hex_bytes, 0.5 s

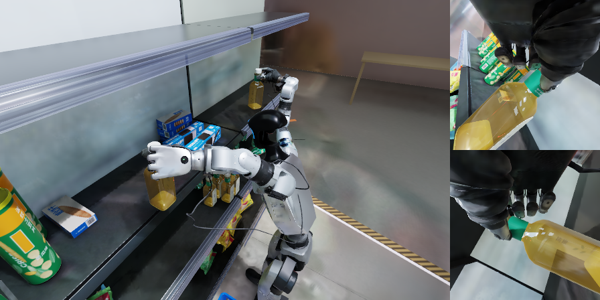R 154 325 1088, -99 1 -15, 15 20 -97, 23, tips 0 -81 142, -2 -119 140, 8 -81 91, 20 -85 88, 33 -89 77. L -165 318 432, -48 59 65, -87 -22 -44, 23, tips -34 101 112, -31 137 111, -15 99 72, 1 101 74, 16 98 65. Camera 953, 0 57 82, 100 0 0

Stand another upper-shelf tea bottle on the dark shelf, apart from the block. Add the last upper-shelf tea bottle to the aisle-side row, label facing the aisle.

85E6BF4CDC928D9826FFF800800800800800800800800800800800800800800800A17570807A3376F9B4FFF800800800800800800800800800800800800800800800
